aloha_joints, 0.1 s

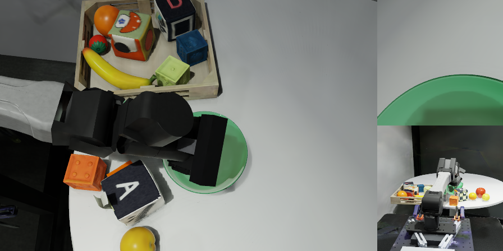R joints -7 169 146 -14 -8 23, 694 -51 43, 80 3 -60, -25 -89 -38, 46. Camera 645 -240 543, 2 43 -90, 100 -7 -1
[-0.130, 2.942, 2.542, -0.250, -0.135, 0.398, 0.62]

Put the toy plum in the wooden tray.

[-0.132, 2.943, 2.548, -0.255, -0.136, 0.397, 0.55]
